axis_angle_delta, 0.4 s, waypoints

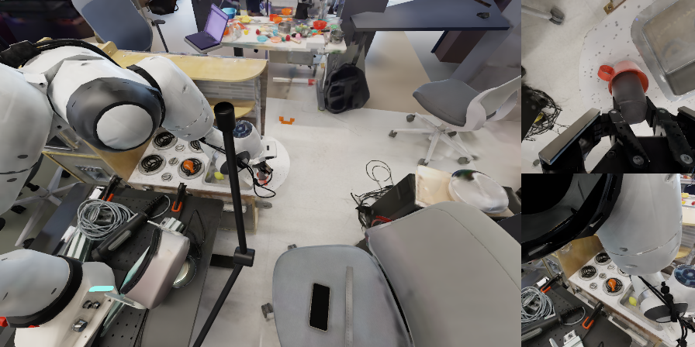R 551 -396 80, 24 -16 -96, 55 84 0, 33. Camera 23 -467 834, 56 9 -82, 16 -99 1

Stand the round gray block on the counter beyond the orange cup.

position: -0.4 0.5 2.9; rotation: 0.78 0.62 0.07 0.7; gripper: 0.0
